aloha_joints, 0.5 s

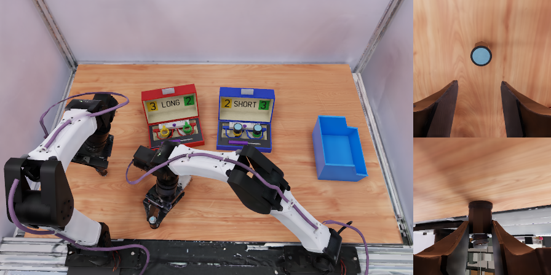R joints 66 137 110 -61 -24 97, 100 165 32, -35 20 -92, -49 -87 0, 27. L joints -4 87 64 -69 -26 -94, 252 333 102, 0 43 -90, 100 1 0, 50. Camera -184 -10 942, 53 3 -85, 3 -100 -2
[-0.070, 1.511, 1.114, -1.210, -0.451, -1.649, 0.55, 1.146, 2.383, 1.917, -1.062, -0.424, 1.684, 0.30]

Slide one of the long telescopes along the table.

[-0.070, 1.511, 1.114, -1.210, -0.451, -1.649, 0.55, 1.147, 2.353, 1.954, -1.147, -0.407, 1.669, 0.14]
